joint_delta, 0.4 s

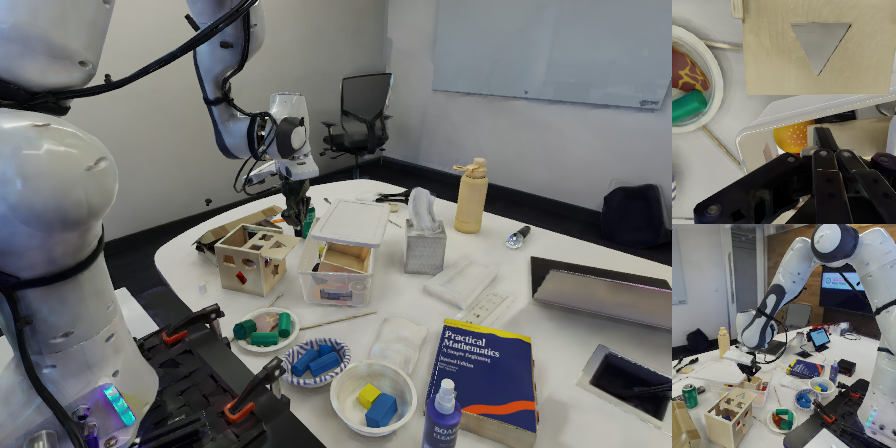R joints 17 32 4 -122 -7 153 92, 526 211 181, 0 -1 -100, 91 42 0, 0. Camera -21 -478 637, 63 64 -44, 70 -71 -2

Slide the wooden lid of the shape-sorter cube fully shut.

R505530496511496519505500
